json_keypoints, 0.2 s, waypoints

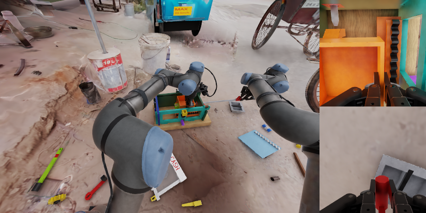R 794 -615 84, 13 20 -97, -97 -17 -16, 20. L 637 -146 144, 0 0 -100, -99 -17 0, 7. Camera 94 4 750, 66 6 -75, 6 -100 -3
{"right": {"points": [778.7, -639.6, 200.1, 813.9, -612.1, 86.9, 774.7, -618.8, 80.3]}, "left": {"points": [637.5, -146.6, 264.1, 623.9, -148.5, 144.2, 650.1, -144.1, 144.1]}}

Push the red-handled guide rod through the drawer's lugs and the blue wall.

{"right": {"points": [777.4, -638.5, 206.2, 803.9, -613.7, 91.4, 784.2, -617.1, 87.9]}, "left": {"points": [638.6, -146.6, 264.2, 628.2, -148.0, 144.2, 647.9, -144.6, 144.2]}}
